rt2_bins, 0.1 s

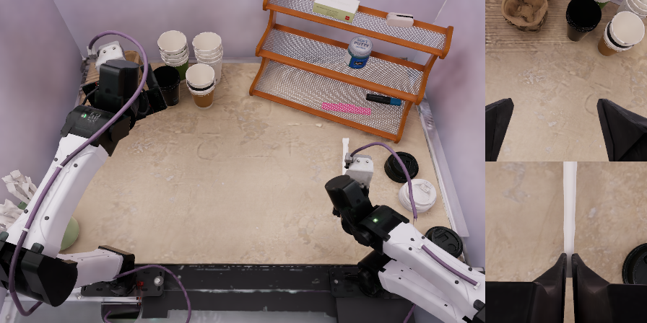R 204 -258 80, 76 -17 -63, -16 -98 8, 4. L 345 258 295, 82 19 -54, 31 -94 14, 86. Camera -181 7 971, 48 0 -88, 1 -100 0

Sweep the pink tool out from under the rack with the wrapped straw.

0 126 120 125 129 129 121 250 128 128 128 128 128 128 0
